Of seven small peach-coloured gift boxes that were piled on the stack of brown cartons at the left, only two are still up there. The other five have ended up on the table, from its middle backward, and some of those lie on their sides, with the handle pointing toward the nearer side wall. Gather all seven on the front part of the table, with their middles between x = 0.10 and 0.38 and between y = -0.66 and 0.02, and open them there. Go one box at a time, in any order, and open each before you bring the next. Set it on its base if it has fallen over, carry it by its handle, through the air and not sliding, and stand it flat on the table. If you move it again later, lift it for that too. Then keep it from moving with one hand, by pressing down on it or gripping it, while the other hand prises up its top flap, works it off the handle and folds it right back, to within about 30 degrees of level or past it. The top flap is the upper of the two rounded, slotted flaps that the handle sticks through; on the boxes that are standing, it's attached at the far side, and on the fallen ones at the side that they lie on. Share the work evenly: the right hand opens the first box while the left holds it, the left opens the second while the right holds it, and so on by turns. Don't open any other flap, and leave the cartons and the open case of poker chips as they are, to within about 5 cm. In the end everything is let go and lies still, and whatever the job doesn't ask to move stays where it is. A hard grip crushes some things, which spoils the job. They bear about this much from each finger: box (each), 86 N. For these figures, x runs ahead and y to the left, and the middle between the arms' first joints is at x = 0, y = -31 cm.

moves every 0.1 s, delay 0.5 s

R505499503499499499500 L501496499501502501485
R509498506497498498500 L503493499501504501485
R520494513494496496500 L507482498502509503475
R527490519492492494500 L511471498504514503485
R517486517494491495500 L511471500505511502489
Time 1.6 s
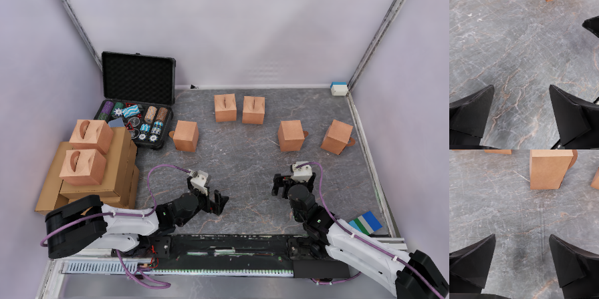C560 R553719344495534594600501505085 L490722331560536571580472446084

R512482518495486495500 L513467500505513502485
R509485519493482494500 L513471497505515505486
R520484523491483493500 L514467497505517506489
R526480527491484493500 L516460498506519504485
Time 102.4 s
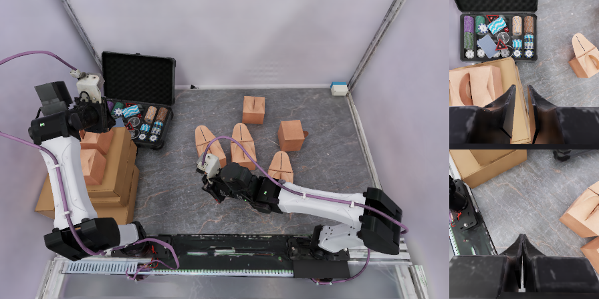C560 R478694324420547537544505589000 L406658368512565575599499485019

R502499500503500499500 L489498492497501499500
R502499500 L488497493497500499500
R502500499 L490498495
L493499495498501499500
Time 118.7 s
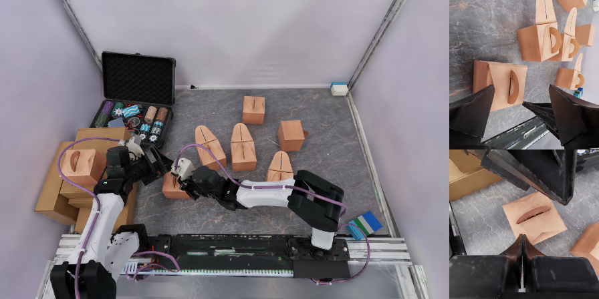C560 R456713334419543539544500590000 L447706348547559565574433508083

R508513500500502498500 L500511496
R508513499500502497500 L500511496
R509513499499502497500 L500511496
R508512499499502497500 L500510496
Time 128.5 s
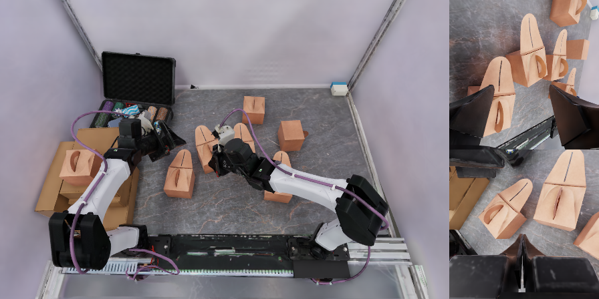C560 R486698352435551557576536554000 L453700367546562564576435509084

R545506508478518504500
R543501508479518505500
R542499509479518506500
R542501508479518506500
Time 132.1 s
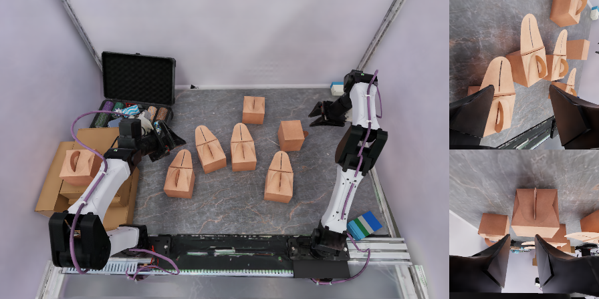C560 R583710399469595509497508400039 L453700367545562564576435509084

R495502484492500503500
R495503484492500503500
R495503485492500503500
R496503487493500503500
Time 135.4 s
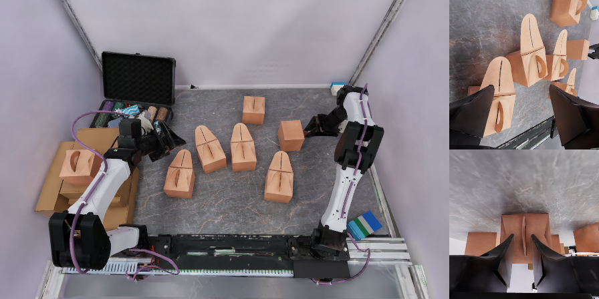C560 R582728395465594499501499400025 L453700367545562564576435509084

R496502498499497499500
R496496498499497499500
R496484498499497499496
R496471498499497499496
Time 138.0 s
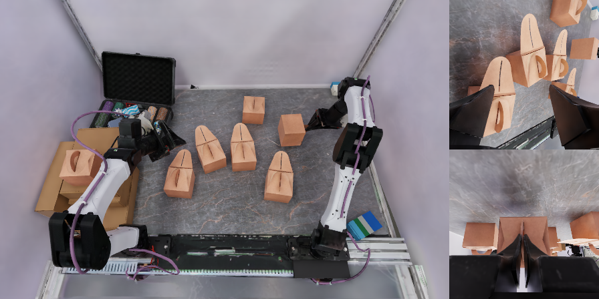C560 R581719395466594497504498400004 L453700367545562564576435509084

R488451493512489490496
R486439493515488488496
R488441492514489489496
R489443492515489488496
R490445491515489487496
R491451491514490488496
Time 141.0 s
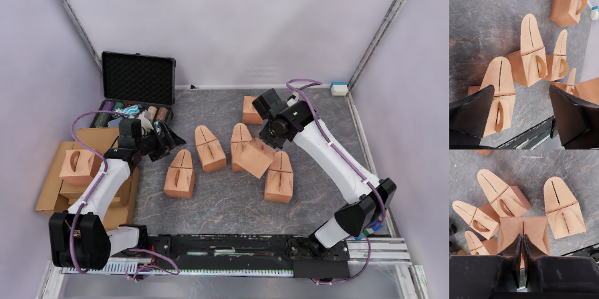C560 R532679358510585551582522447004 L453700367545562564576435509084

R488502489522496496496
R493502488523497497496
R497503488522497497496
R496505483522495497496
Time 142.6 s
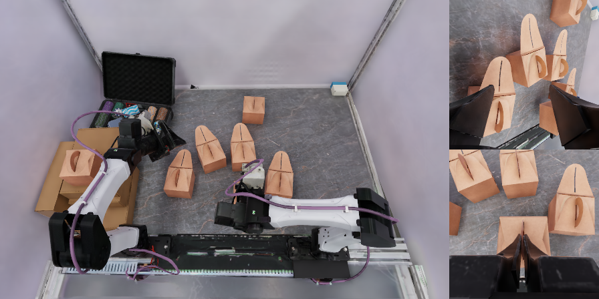C560 R515702325503548588600499497004 L453700367545562564576435509084

R501505506509501504496 L514502484505507502482
R499500507508501505496 L520502476509510504489
R499499505507501504496 L528501470513514505482
R500499505507500504496 L530499469516516507489
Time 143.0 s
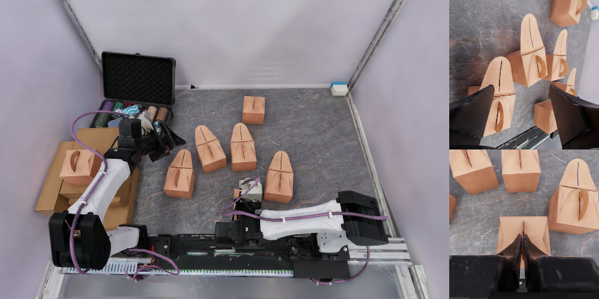C560 R515709321503542591600495499004 L453700367545562564576435509082

R501499505506500503496 L523499477514513506492
R501499505506500503522 L523500478514513507489
R501498504506500503522 L523502478514512507489
R501497504505500502520 L521503479513511507492
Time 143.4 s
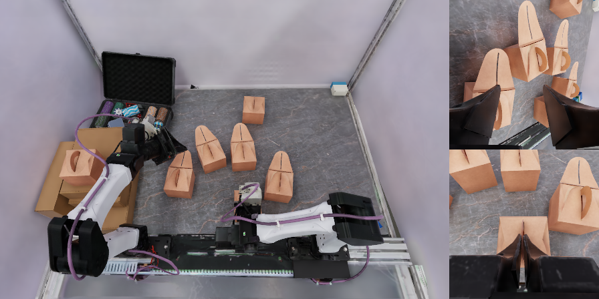C560 R515711321503540592600495499004 L458702360550561562577436501062

R500493503503500505526 L523502476514512507489
R500491503500500507524 L523501477516512507490
R500491502498500507517 L520501481514510507492
R501488502495500510515 L522502479515511507489
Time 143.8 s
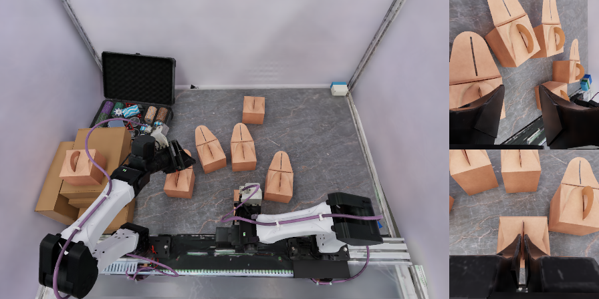C560 R515711322503538592600496498014 L466702352556557561578440484048

R502488501491499512513 L522501480515510507490
R504491501490499511510 L519502483514509506492
R503495500487498513507 L522501479515510506489
R501500498485496513506 L523500480516510505489
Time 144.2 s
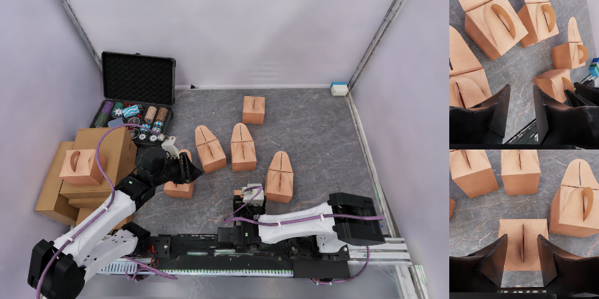C560 R516711322501536593600500498048 L474703342562553557577447466034

R500505497485496511505 L520500483515508505492
R499504496485495513507 L522500481515510505492
R496503496484494514507 L523500482516509505493
R496505496485494512505 L521502485514508505500
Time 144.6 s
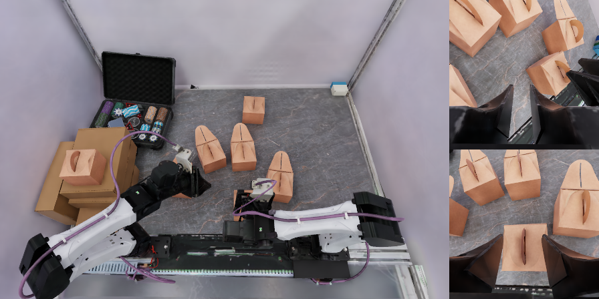C560 R517705324497538592599513498062 L483705332568552552573455449023

R495503496485494514507 L523505481515510506496
R493503494485493515506 L521503485515509505500
R494504494486493513505 L520502488514508504500
R493502494486493514505 L520503490514509504500
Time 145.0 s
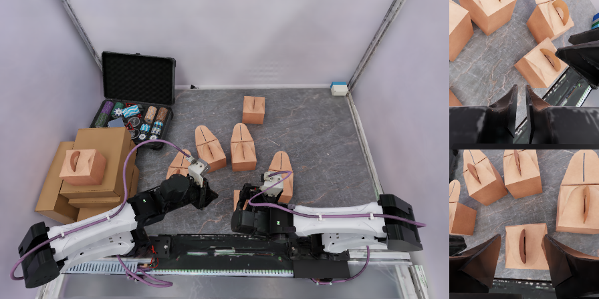C560 R519704325491546588596526496070 L490705323573549548567465435007

R491501493487492514505 L517502496514508503500
R492502493487492513500 L516501499513508502500
R491501493489492512500 L514499500512507501500
R489502492490492512500 L512499501511507501500
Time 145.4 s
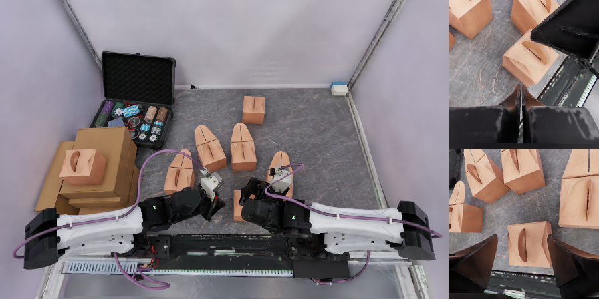C560 R522704326484554583591540492078 L498708314577548542558478421000

R488505492490492512500 L511501503510506501500
R488506492489492513500 L510502504509507501500
R488503493490492514500 L509503503508507501500
R486502493490492514500 L508503502507507501500
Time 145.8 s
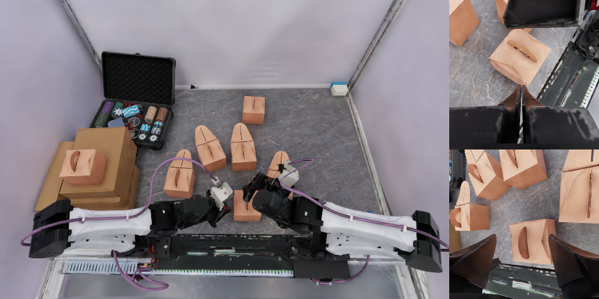C560 R523703326477558578586550488083 L502710312578548540551488415000

R485502492491492514500 L508503501507507501500
R485501492493492511500 L506502501505506501500
R485499493495492509500 L504501501504504500500
R486497494496493507500 L502500501503503499500
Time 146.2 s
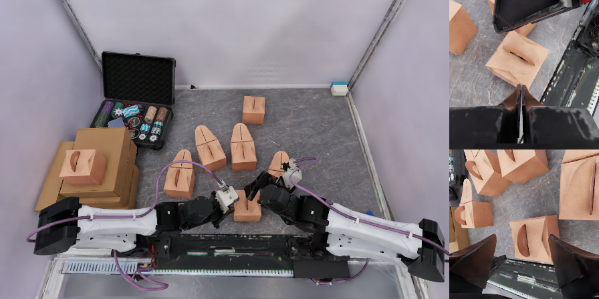C560 R523706326471562573581556485083 L505712312579547539547495412000

R487495495498494507500 L502499502502502499500
R488495495498494506500
R489495495498494505500
R490495496499495504500
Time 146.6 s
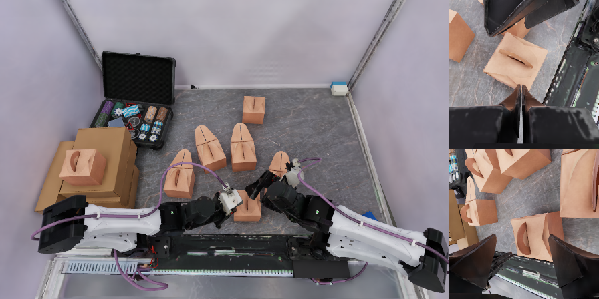C560 R523707325465563570577562483083 L506713312580547537543499410000

R493497497499496503500
R495497498
R497499499
hold
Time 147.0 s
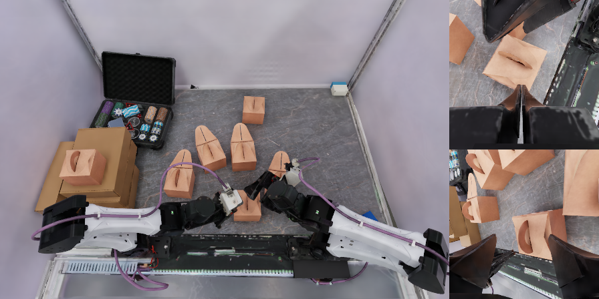C560 R522707325462562568575564483083 L507712312581546537541500409000

hold
hold
hold
hold
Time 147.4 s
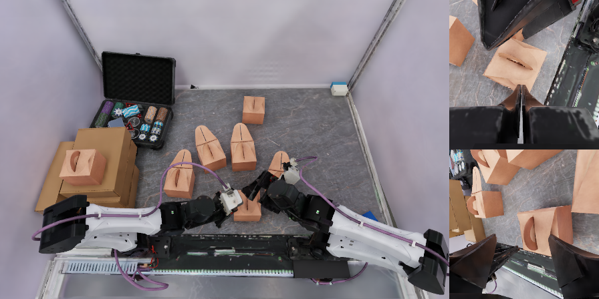C560 R519706324457562566573566486083 L507712312582545536540501408000

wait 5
R501501502 L500504499
R501503502502501500500 L501507498500500499500
R501506502 L501511498
R501508501 L501509498
R501508502 L503505497501500497500
R501506502 L501506497
R500504502 L499509496
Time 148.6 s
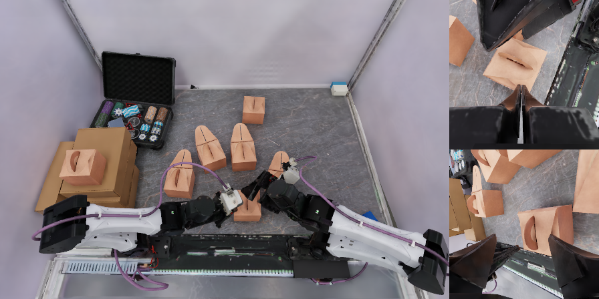C560 R519706324457562566573566486083 L507713312581545536540501408000

R501505501 L497512497
R501505501 L496514497
R501505501 L495514497499500503500
R501504501 L494514496499500504500
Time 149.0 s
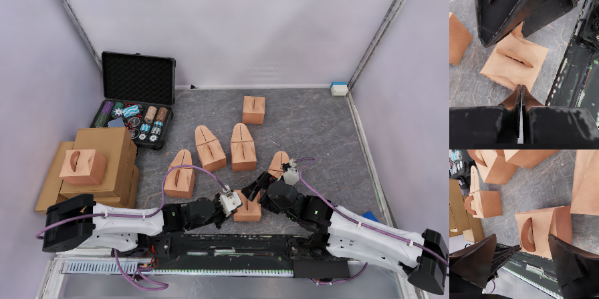C560 R519708324457562566573567486083 L507715312583543537540500409000

R501503501 L493514496499500505500
R501503501 L493514495499500506500
R502503500 L493514496499500506500
R502503500 L493514496499500506500
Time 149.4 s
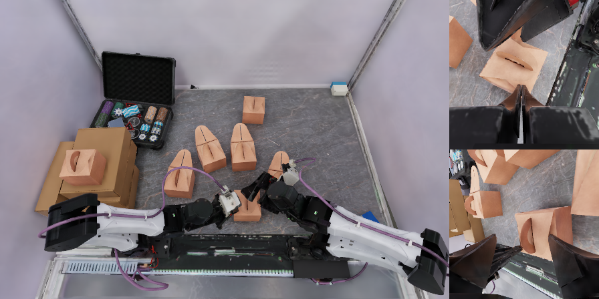C560 R519709324457561566573567486083 L508715313584540537540499409000

R502502501 L493514496499500506500
R501500501 L493514497499500506500
L493513497499500506500
L493513497498500505500
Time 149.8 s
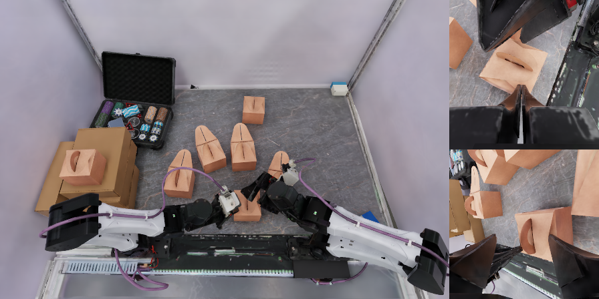C560 R519709324457561566573567486083 L508715313584539537540499409000

L493513497498501505500
L494513497498501505500
L494511498498501505500
L494511498499500505500
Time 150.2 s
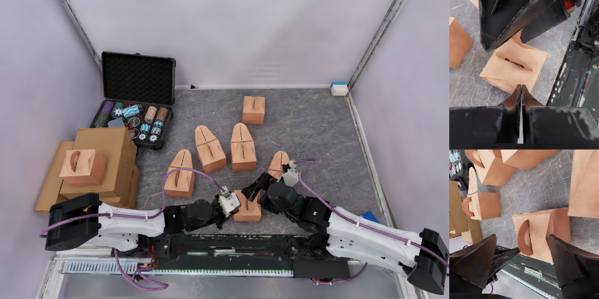C560 R520710325458561567574566486083 L508715312584539538541500409000

L494511498499500505500
L494511498499500505500
L495511498498500505500
L495511498498500505500
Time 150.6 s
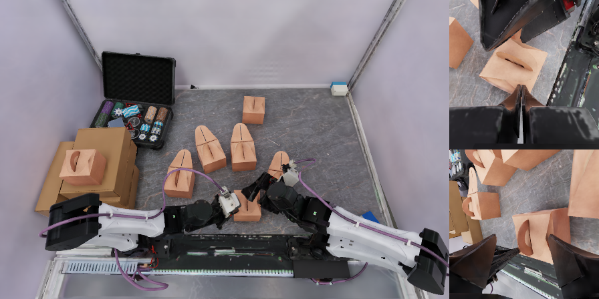C560 R520710325458561567573566486083 L508715312584539538541500409000

L494511498499500505500
L494511498499500505500
L494511498499500505500
L495511498498500505500
R499502499 L495511498498500505500
R499504499500500501500 L494511498499500505500
R499508500 L496511498499500505500
R500511500 L497512498499500505500
R496509501 L499512498499500505500
R492506502 L500511498499500504500
R490504502 L500510498499500504500
R489502502 L499510499498500504500
R490496501 L498510499498500504500
R490489501 L497510499498500504500
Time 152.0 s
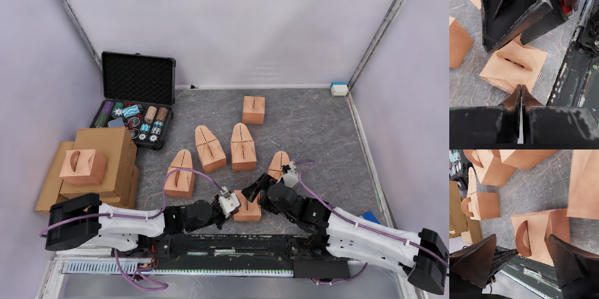C560 R519711325457560568572568487083 L508715312584538538541500409000

R489481503 L495509498498500505500
R489472507 L494509498498501505500
R490467520499499503500 L492508499498500505500
R493469531499498503500 L491510498498500506500
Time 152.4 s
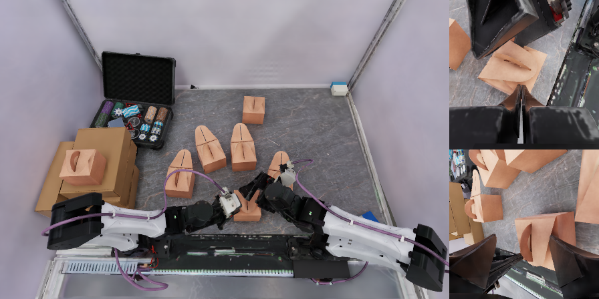C560 R517711327458559569573567487083 L509715312584538538541500409000

R497479526498498501500 L491510497498501506500
R495496525498495501500 L492511497498501506500
R491508525499494501500 L493511498498501505500
R490510522499494502500 L493511497498501505500
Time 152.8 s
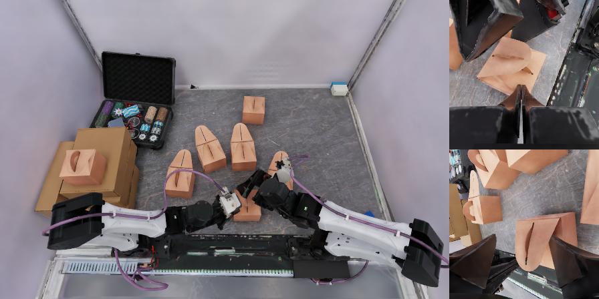C560 R515707329460561568574566486083 L509715312584537538541500409000

R490516522501495503500 L493511497498501505500
R489523517501494504500 L494511497498501505500
R493508509501495504500 L494502497498501505500
R498489503500496503500 L494492497498501505500
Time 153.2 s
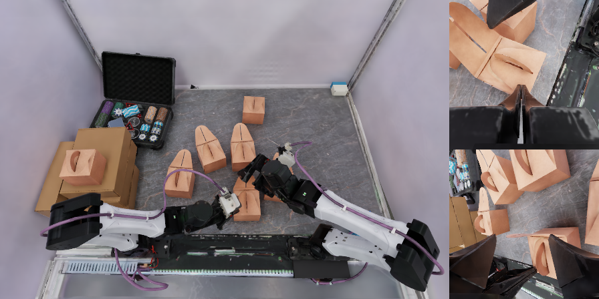C560 R517705339462563568574564482083 L509715312584538538541500409000

R499463497502496504500 L495476497498501506500
R501451494502496504500 L498459498498501505500
R500461495501497503500 L503457499
R501480494498497501500 L509455501499501496500
